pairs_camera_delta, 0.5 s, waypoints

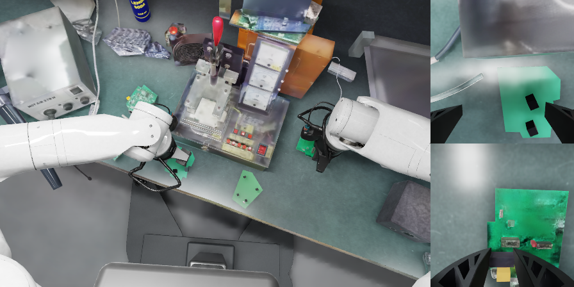R 294 29 880, -1 28 96, 37 -89 26, 21. L -131 26 864, 2 19 98, 92 39 -10, 89. Camera 884, 0 -29 -96

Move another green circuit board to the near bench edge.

R: position x=-71 y=+108 z=-42 rotation rx=-0.1 ry=-0.1 rz=+0.3 grip=-14 | L: position x=-111 y=-33 z=+3 rotation rx=+0.4 ry=+1.2 rz=+12.4 grip=+1
